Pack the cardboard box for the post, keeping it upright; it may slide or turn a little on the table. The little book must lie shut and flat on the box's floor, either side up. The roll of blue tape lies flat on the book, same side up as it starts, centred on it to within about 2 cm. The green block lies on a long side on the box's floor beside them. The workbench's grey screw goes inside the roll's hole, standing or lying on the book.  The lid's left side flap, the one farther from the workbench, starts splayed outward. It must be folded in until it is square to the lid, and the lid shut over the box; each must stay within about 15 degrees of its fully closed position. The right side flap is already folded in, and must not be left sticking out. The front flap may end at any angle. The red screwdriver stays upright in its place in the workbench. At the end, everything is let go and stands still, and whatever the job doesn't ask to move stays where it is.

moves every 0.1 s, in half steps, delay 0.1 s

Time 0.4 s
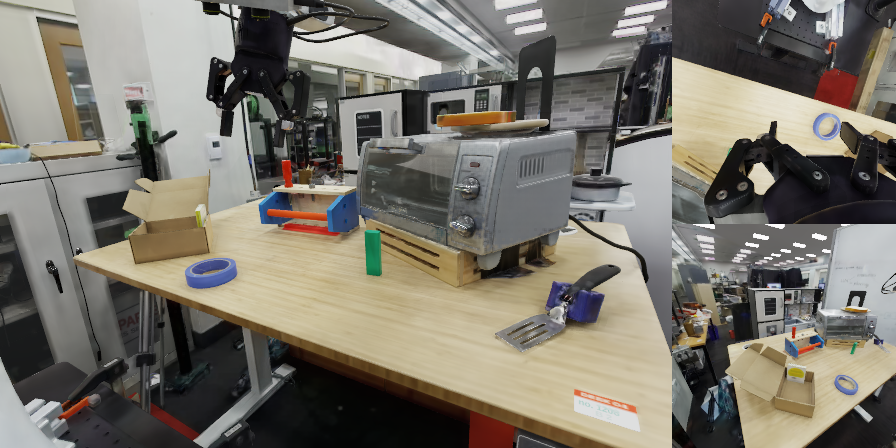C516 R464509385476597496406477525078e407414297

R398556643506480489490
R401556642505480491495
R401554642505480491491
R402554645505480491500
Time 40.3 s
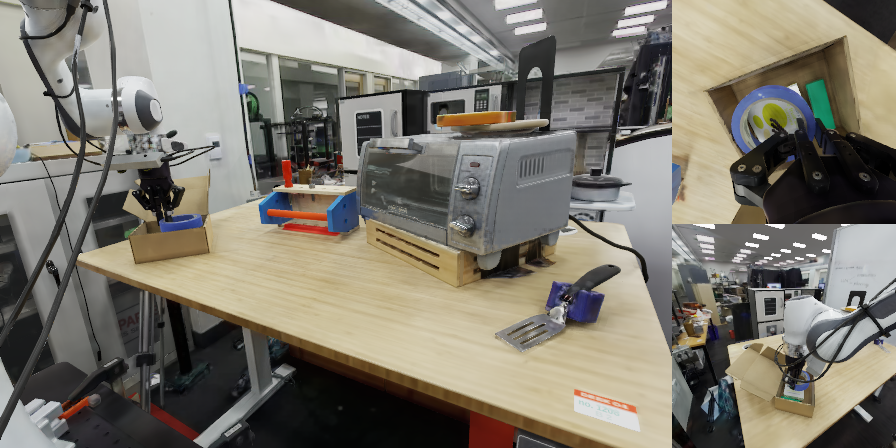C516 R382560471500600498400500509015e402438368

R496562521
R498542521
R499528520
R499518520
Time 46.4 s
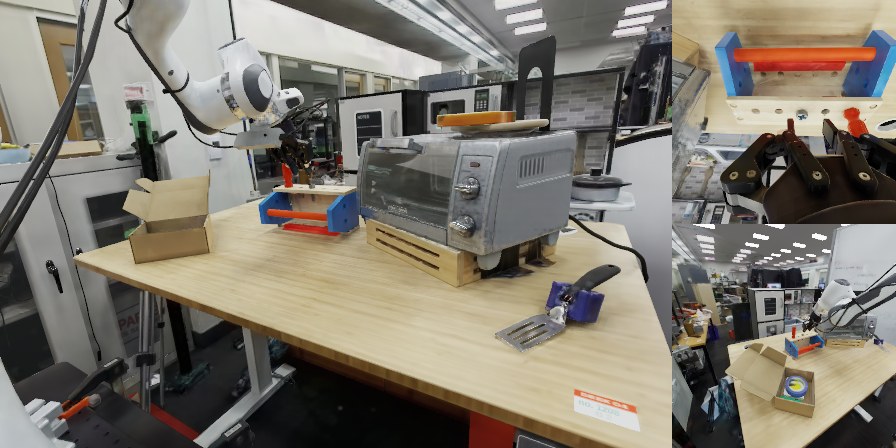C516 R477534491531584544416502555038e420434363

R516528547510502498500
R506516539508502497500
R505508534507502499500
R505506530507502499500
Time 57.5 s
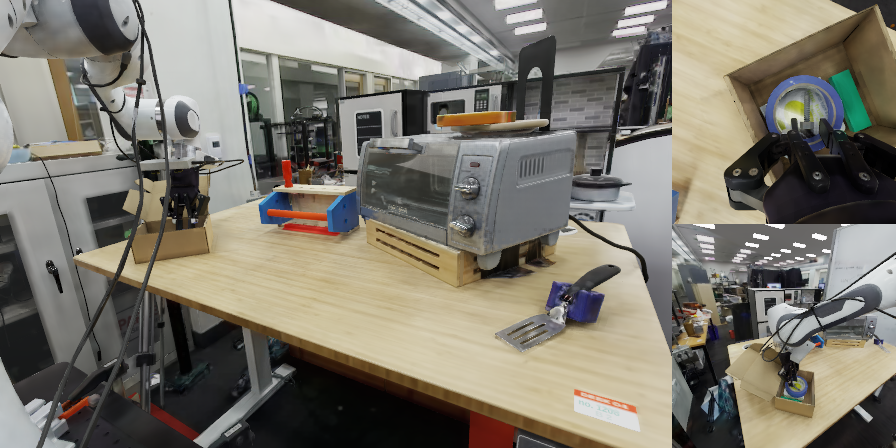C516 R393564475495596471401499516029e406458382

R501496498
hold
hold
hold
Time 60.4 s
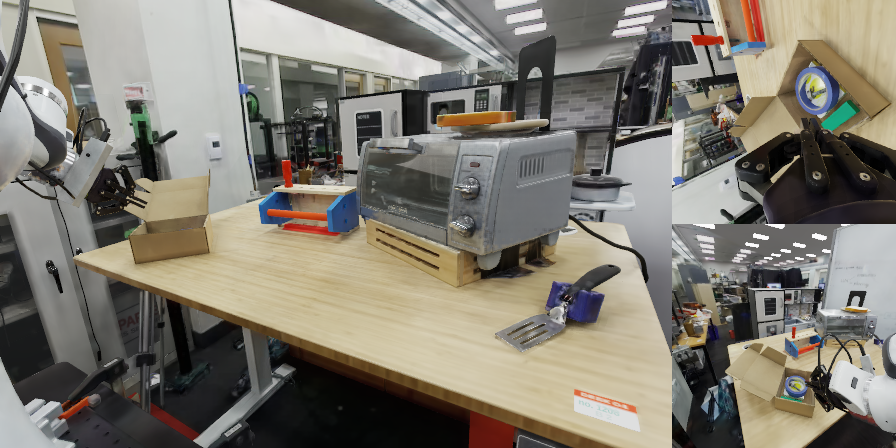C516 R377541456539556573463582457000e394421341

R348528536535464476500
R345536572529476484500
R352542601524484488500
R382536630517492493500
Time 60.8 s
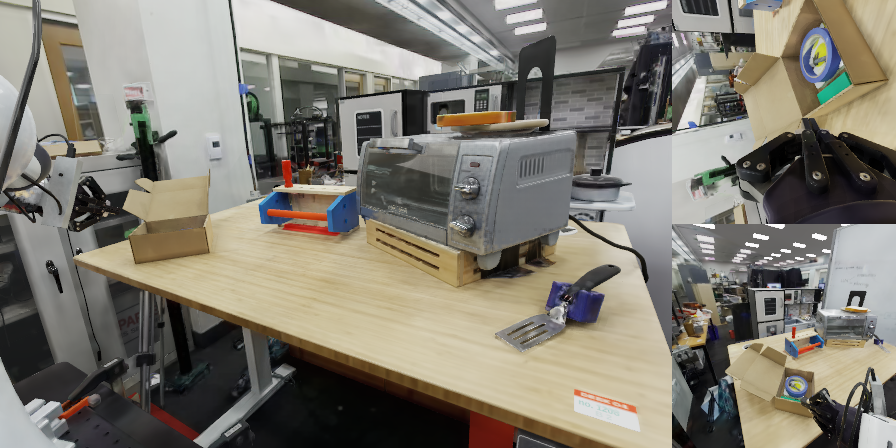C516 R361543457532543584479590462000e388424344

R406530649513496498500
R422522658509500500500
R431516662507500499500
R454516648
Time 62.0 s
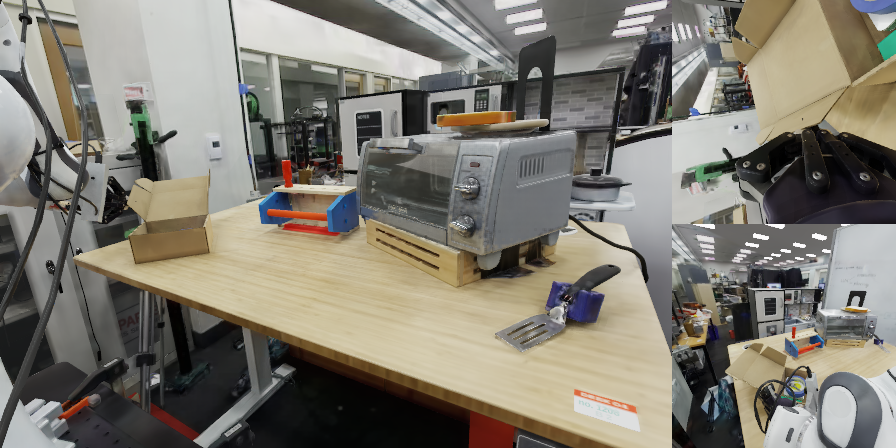C516 R354545491531537587483593467000e380441364

R520478506
R504486502
R495490502
R494490503
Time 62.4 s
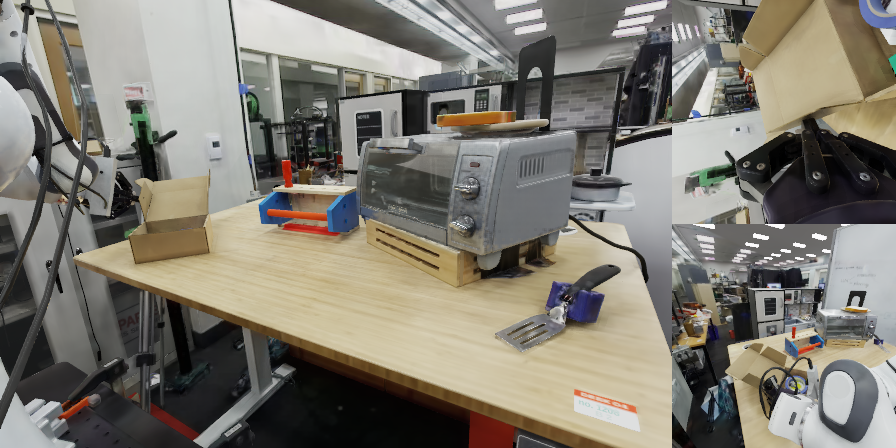C516 R358543492531538587483593466000e382439363

R493490505
R493490505
R494494503
R495498504
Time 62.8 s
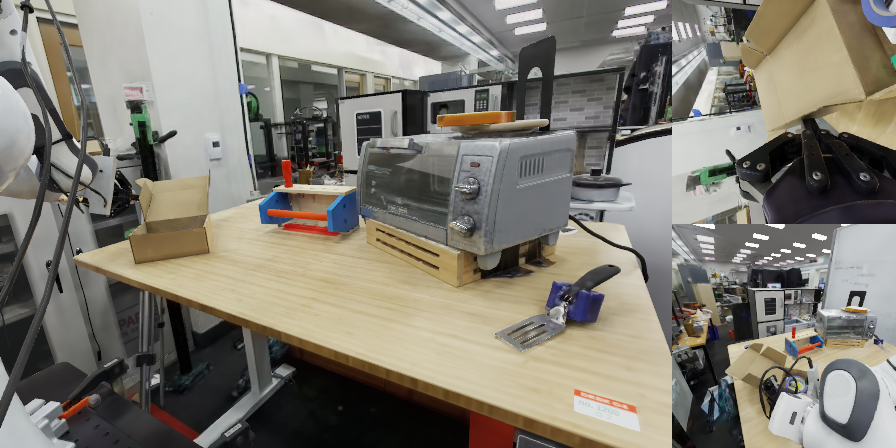C516 R358542492531537588483593467000e383438363

R498500504
hold
hold
hold
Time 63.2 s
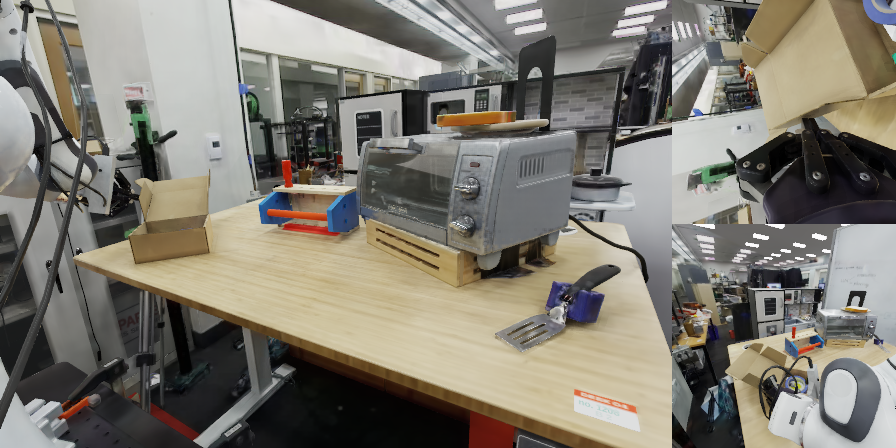C516 R358542492530537588483593467000e383438363

hold
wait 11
R485518494504508497500
R471534487506518492500
R471560499511528488500
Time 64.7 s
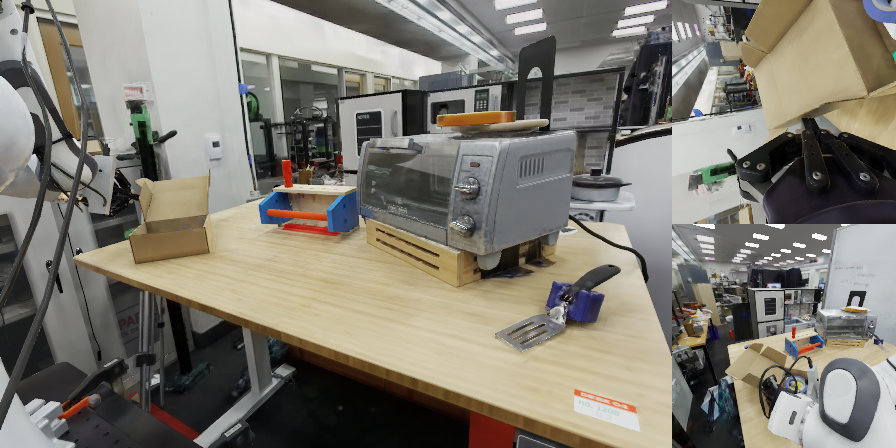C516 R357543492531537588481593468000e381441364

R476582512514538482500
R489590530516540479500
R502592544514542478500
R525566551513536480500
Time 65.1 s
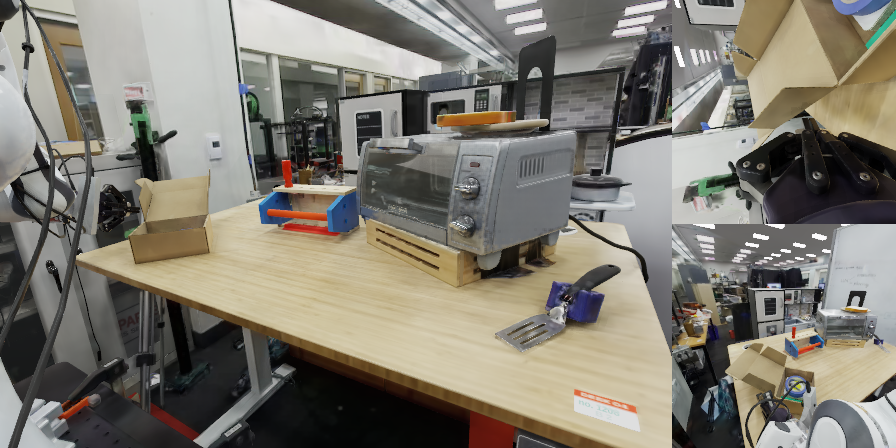C516 R354554493548529583482596477000e374452369

R544538554510532481500
R549498544508528484500
R549466532505526487500
R535440511500526491500
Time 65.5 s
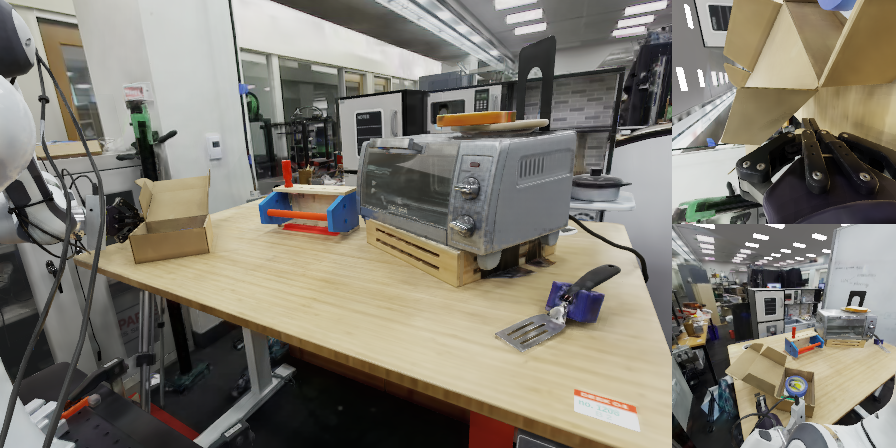C516 R359559500558522578485598484000e370464374

R523426491497526492500
R513426475489522499500
R510428460483516507500
R511432449477512513500
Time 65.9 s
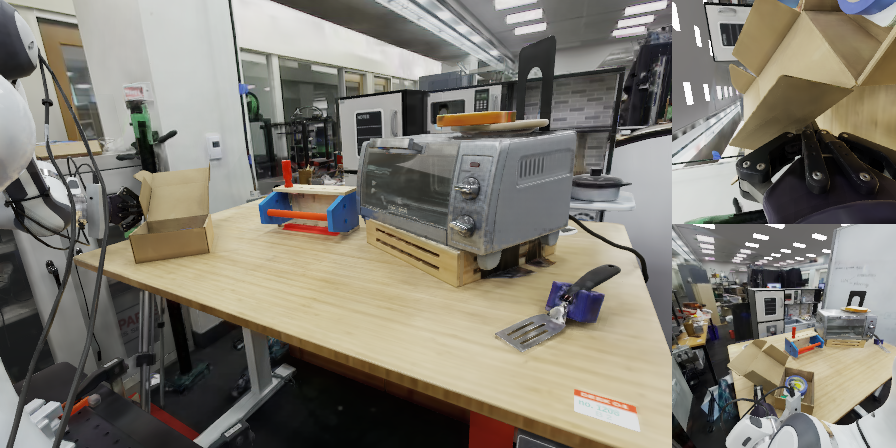C516 R362550502565523572482597485000e371462374

R515434440471508516500
R523442426472510515500
R528448413475512514500
R535456403480514508500
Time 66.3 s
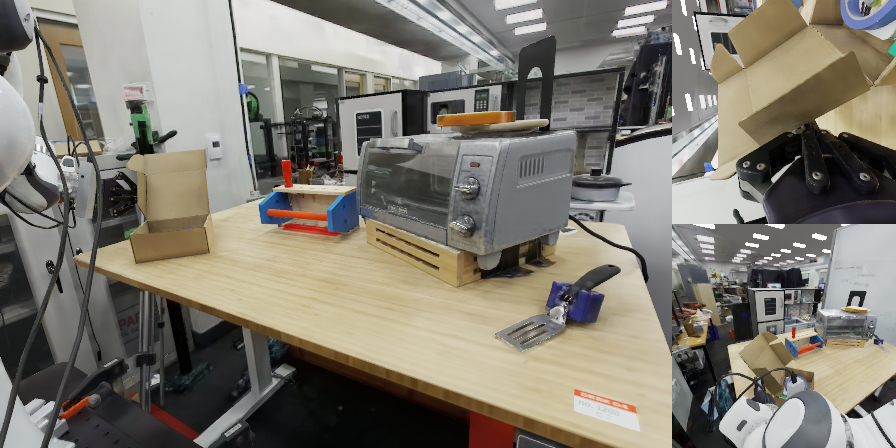C516 R362543498566534567474594478000e374454371

R539462399485516503500
R543468392490512497500
R546470386495510493500
R550482375494508495500
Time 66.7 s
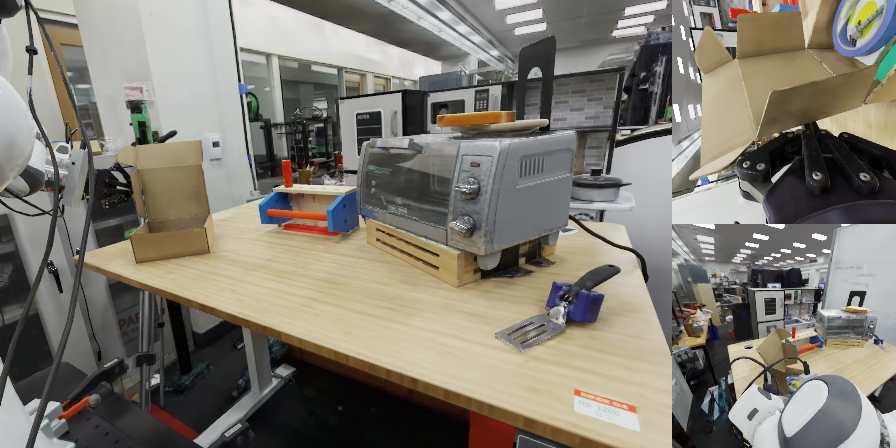C516 R365538489567539563469592475000e377445367

R551490364495508497500
R553504361491506504500
R554516359485506510500
R550536370480506517500
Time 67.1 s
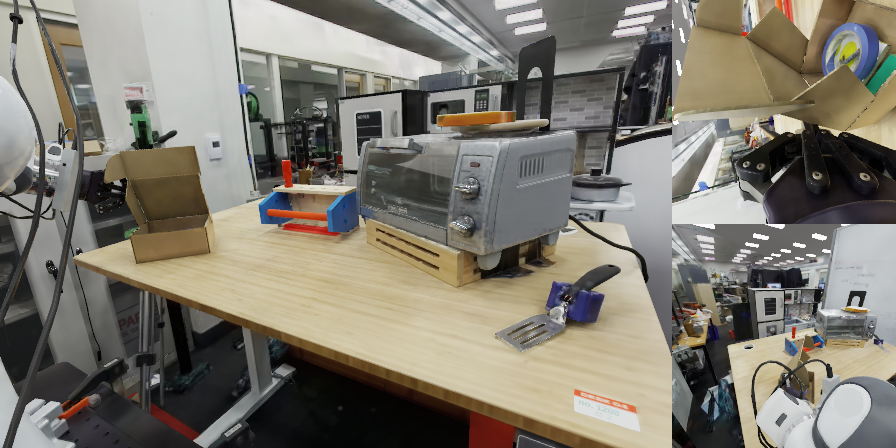C516 R370540474568542560468591473000e381437360

R547554380477504522500
R542558402479504523500
R537560420480504521500
R528552438483504516500
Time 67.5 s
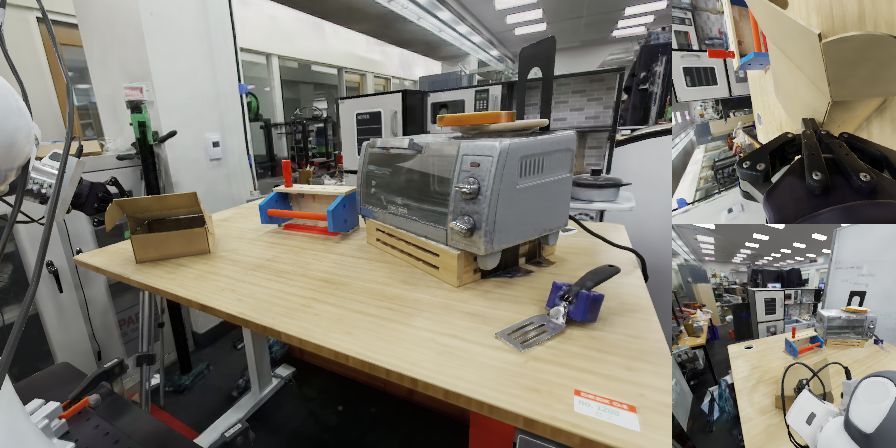C516 R374549463563554556459584464000e385432356

R521548448485504515500
R515528458491504509500
R511514465493504505500
R509502471495504502500
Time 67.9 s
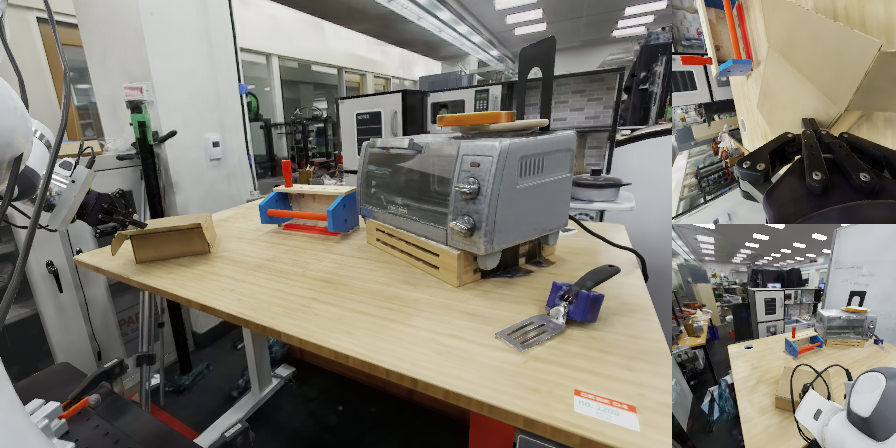C516 R376555459560560553455580461000e387432357

R507500474495504502500
R507500474495504502500
R507500474495504502500
R509500475
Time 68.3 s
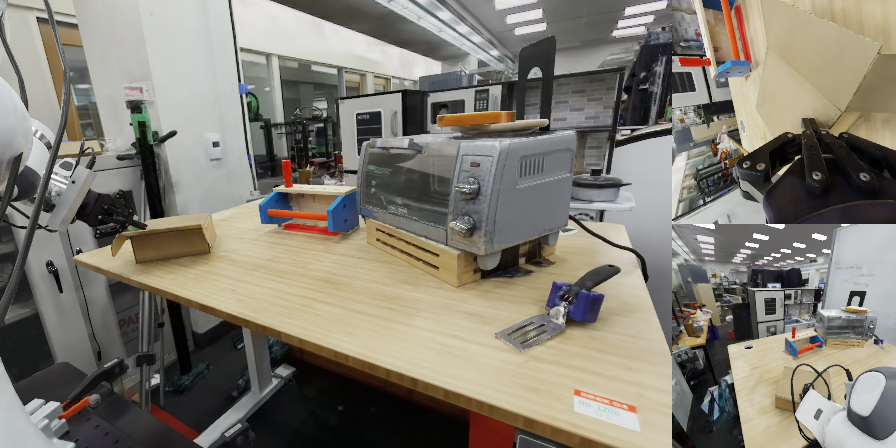C516 R376555459560561552453579461000e387431356

R508500480
R507500486
R505500494
hold
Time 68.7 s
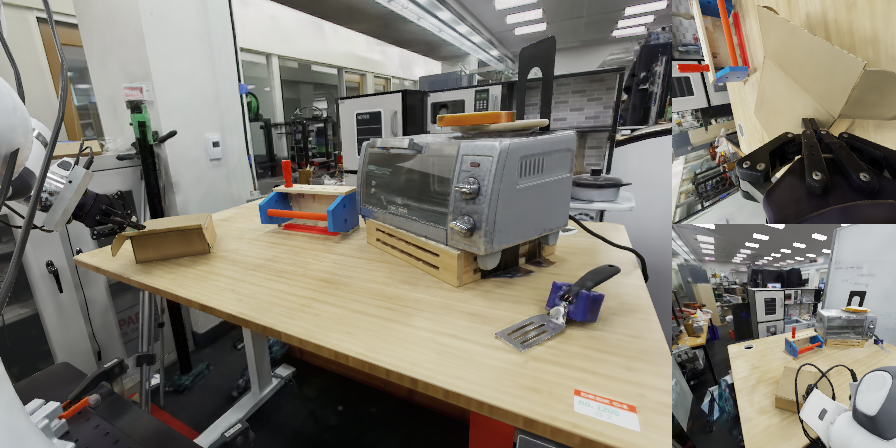C516 R376555456560562551453579460000e387430355

hold
hold
hold
hold
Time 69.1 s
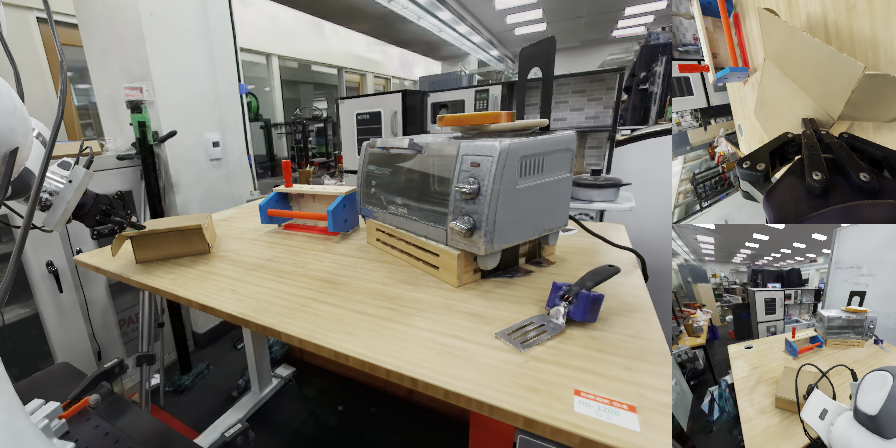C516 R377555456560562551453579460000e387430355

hold
hold
hold
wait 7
R505474498498500504514
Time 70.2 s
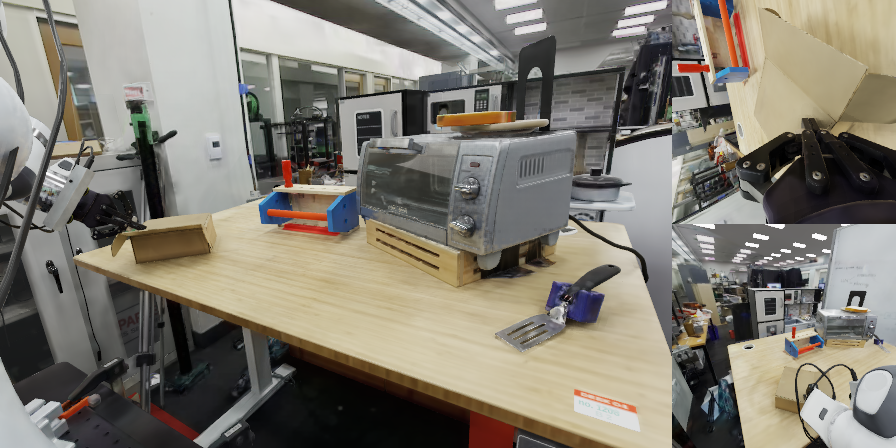C516 R377555456560562551453579459000e388430355

R513450493495500509507
R540428471484498526539
R568416448475494539530
R592408428470494548540
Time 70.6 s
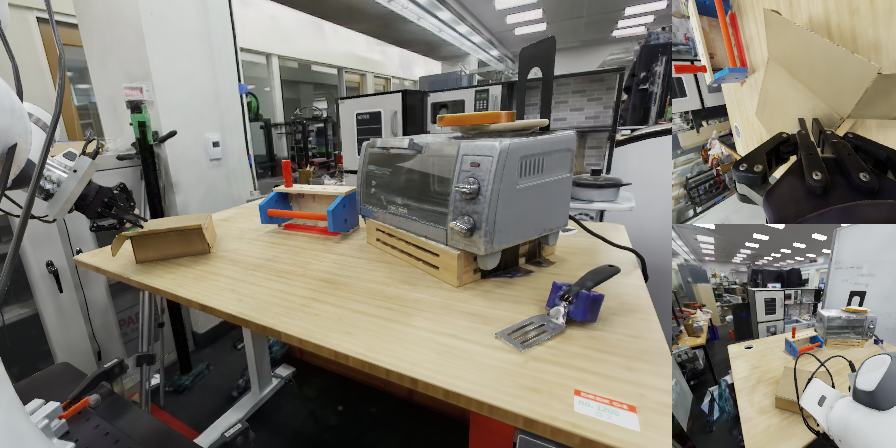C516 R378551456555569547448573456015e391427351

R603404416470492550540
R586420418476492542540
R563440427483494532540
R532468442490494519537
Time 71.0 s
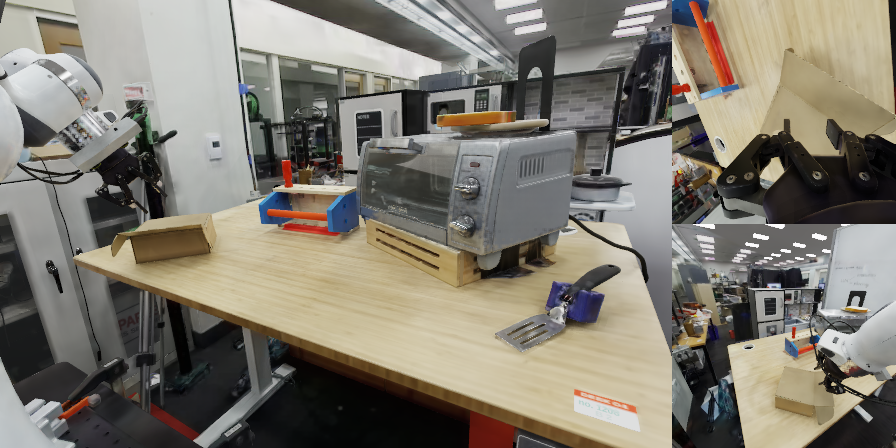C516 R394537448533587536432548444057e403417334

R511490458493496510528
R499502472496498503519
R497506480497498501510
R498506486
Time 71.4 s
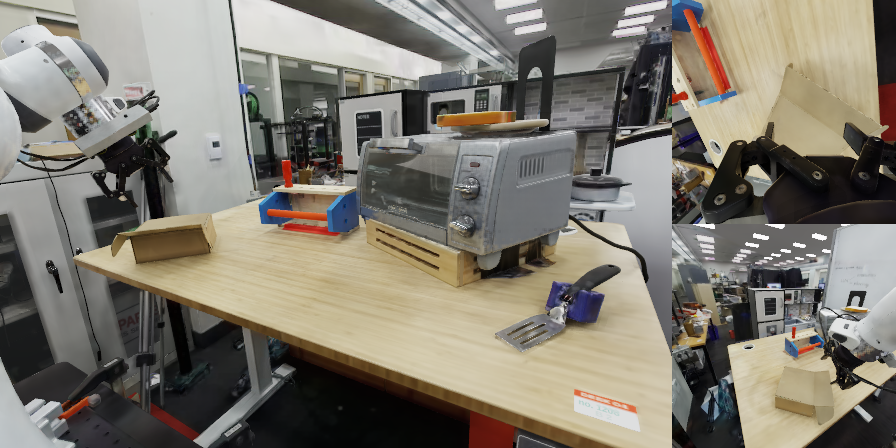C516 R395535444529589534431544442085e405415327

R498504487
R498502490
R499500493
R498498495
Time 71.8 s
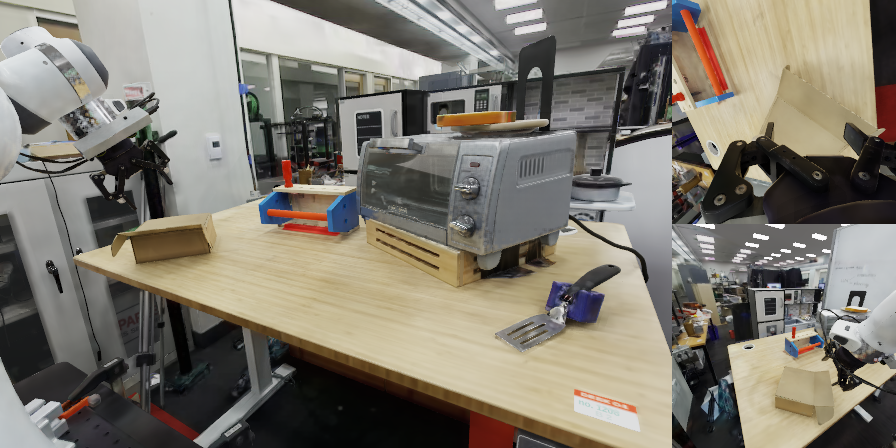C516 R395536443529590534432544442085e405415327

R497498496
hold
hold
hold
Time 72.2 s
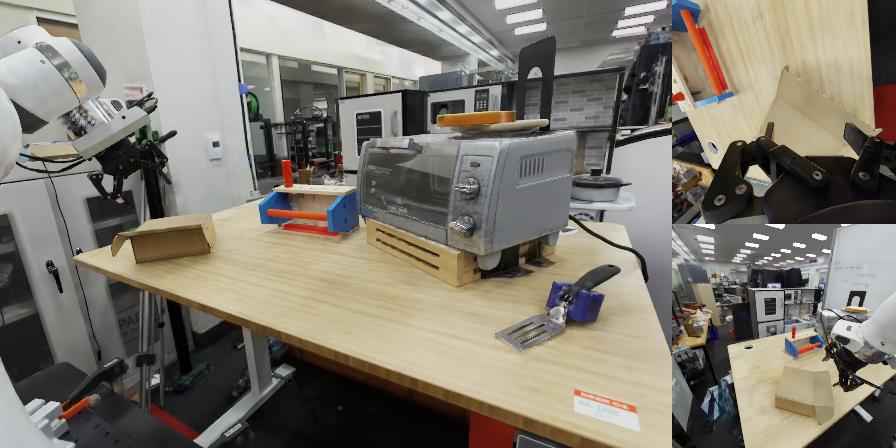C516 R395535443528590534432544442085e405415326

hold
hold
hold
hold
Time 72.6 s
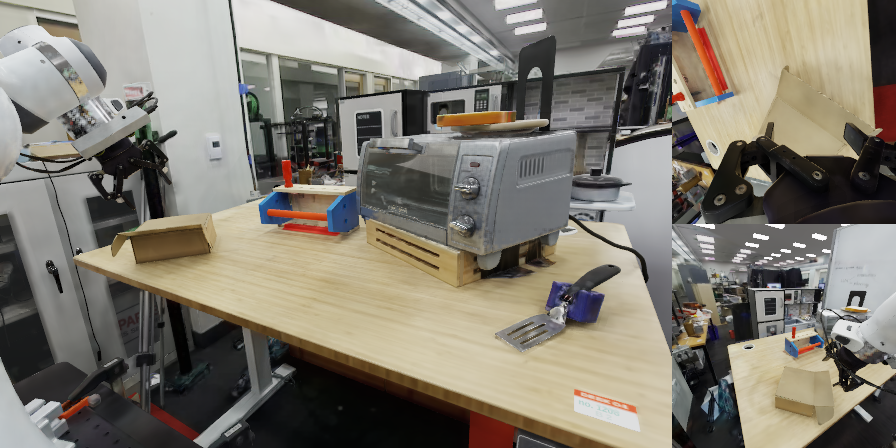C516 R395535443529590534432544442085e405415326

hold
hold
hold
hold
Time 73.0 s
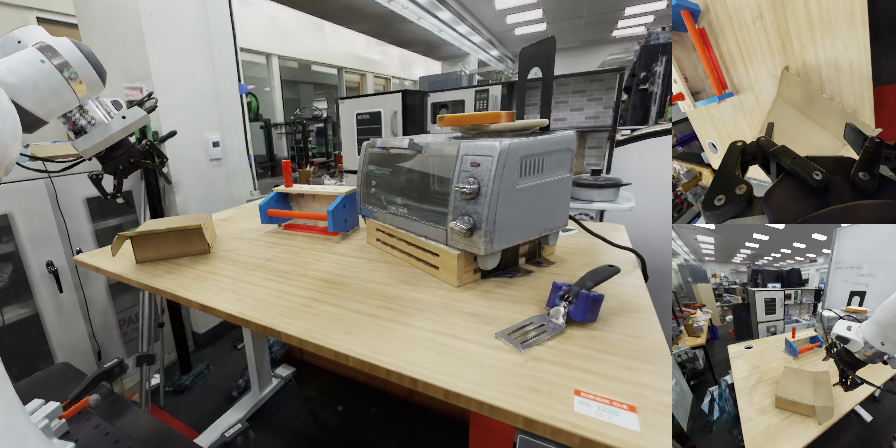C516 R395535443528590534432544442085e405415326

hold
hold
hold
hold
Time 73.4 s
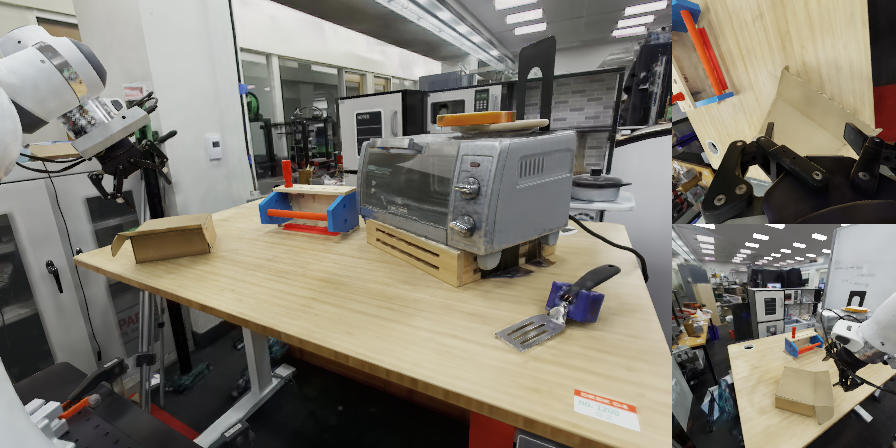C516 R395535443528590534432544442085e405415326

hold
hold
hold
hold
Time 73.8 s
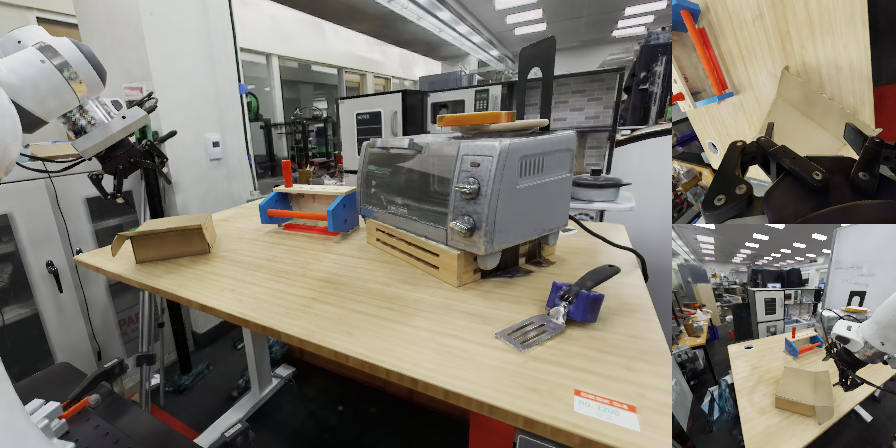C516 R395535443528590534432544442085e405415326

done
